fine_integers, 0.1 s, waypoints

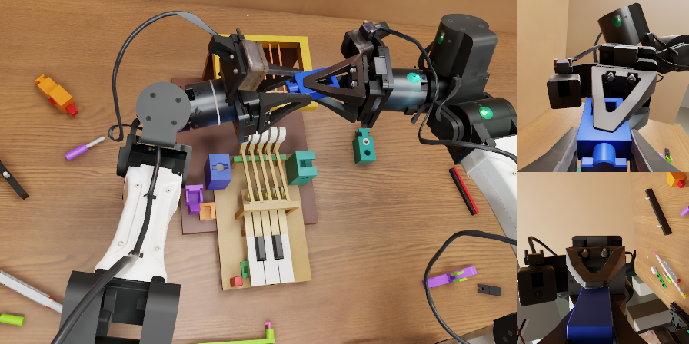R 406 -6 343, 7 98 -17, -16 -16 -97, 18. L 405 16 341, 19 -97 15, -97 -16 18, 35. Camera 140 206 860, 27 -23 -93, -6 -97 23
40626,-584,34285,-17320,1963,562,1810,40528,1647,34078,12873,-8765,12788,3458

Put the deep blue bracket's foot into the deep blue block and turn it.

40662,-649,34336,-17377,1947,592,0,40555,1615,34063,12771,-8792,12865,6666
